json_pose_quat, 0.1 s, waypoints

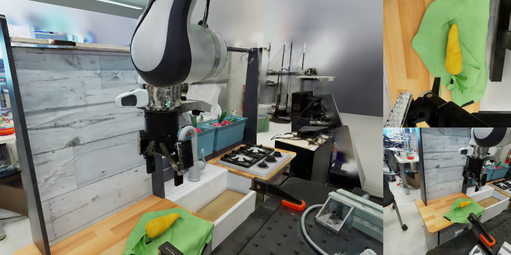R 527 -2 166, 1 -2 -100, -100 -5 0, 85. Camera 147 306 409, 67 -70 -24, -72 -69 0
{"arm": {"position": [0.527, -0.002, 0.166], "rotation": [0.005, 0.726, -0.688, 0.009], "gripper": 0.085}}

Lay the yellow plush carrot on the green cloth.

{"arm": {"position": [0.522, 0.002, 0.164], "rotation": [0.000, 0.726, -0.688, 0.000]}}
